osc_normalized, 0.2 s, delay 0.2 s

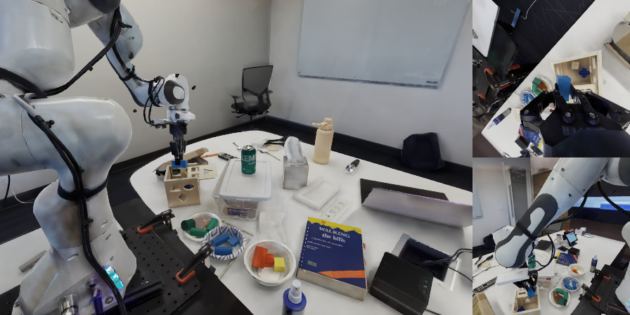R 401 326 204, -26 -21 -94, 72 61 -33, 30. Camera -20 -459 646, 62 64 -45, 71 -70 -2

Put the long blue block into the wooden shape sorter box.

[-0.003, -0.001, 0.000, 0.000, 0.000, 0.000, 1.00]
